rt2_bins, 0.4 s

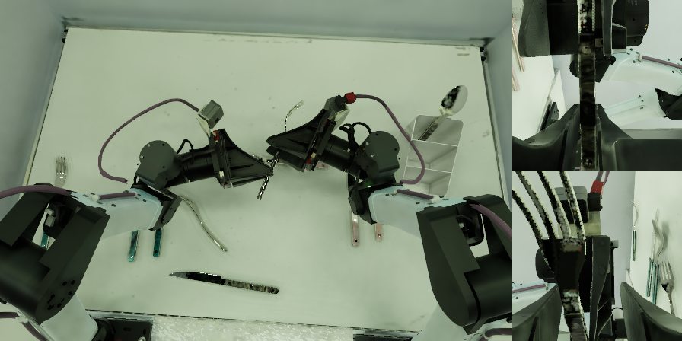R 389 -26 147, 39 92 -2, -2 -1 -100, 46. L 333 -6 157, 28 -96 3, -1 2 100, 12. Camera 157 -4 749, 28 2 -96, 6 -100 -1

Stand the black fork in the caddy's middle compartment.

0 128 128 128 128 128 128 122 127 128 128 128 129 128 255
